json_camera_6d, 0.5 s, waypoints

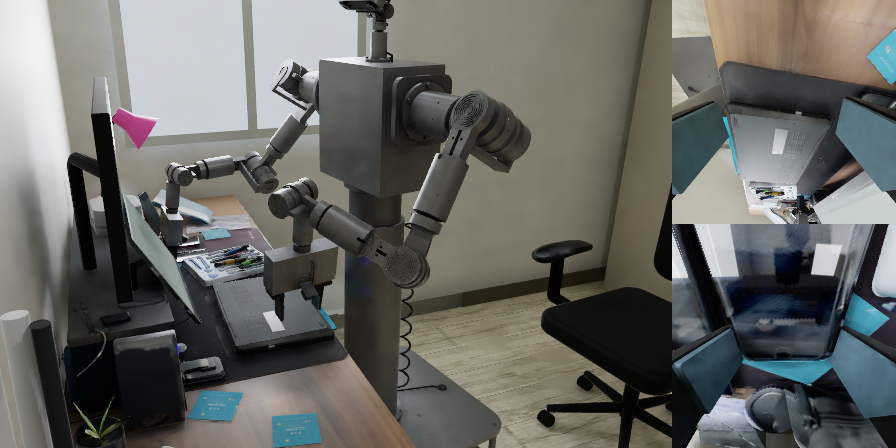R -533 106 1899, -13 95 28, 41 31 -86, 68. L -82 182 1298, -8 87 48, -85 19 -49, 82. Base. Camera 766, 0 -94 -34
{"right": {"position": [-0.533, 0.106, 1.899], "rotation": [0.902, -0.005, 0.431, 0.412, 0.311, -0.857], "gripper": 0.068}, "left": {"position": [-0.082, 0.182, 1.298], "rotation": [0.515, 0.449, -0.730, -0.854, 0.189, -0.485], "gripper": 0.082}, "base": [0.000, 0.000, 0.000]}

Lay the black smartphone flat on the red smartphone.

{"right": {"position": [-0.531, 0.096, 1.900], "rotation": [0.906, -0.001, 0.423, 0.402, 0.313, -0.860], "gripper": 0.052}, "left": {"position": [-0.082, 0.181, 1.298], "rotation": [0.526, 0.444, -0.726, -0.847, 0.197, -0.494], "gripper": 0.082}, "base": [0.000, 0.000, 0.000]}
